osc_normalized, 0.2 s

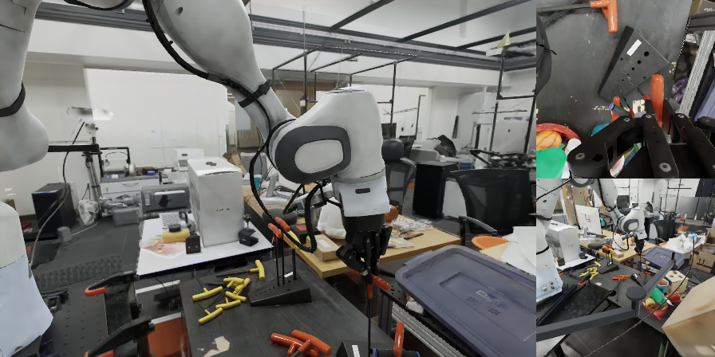R 578 -316 283, 21 -2 -98, 98 -5 22, 13. Camera 162 -579 570, 56 81 -20, 82 -57 -2

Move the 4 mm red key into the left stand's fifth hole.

[-0.002, 0.170, -0.007, 0.010, -0.008, -0.047, 1.00]
